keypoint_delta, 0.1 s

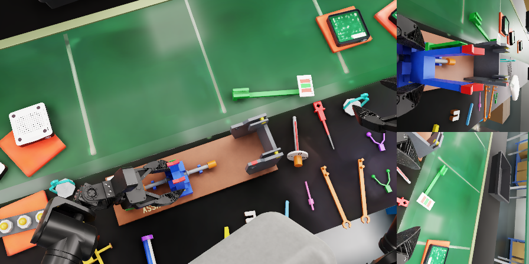R 383 899 368, -55 57 61, 76 4 65, 92. L -54 1088 201, 82 50 28, 33 -1 -94, 56. Camera 1142, 0 96 29, 100 0 0

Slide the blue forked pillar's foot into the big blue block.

L500500504498500505501500496
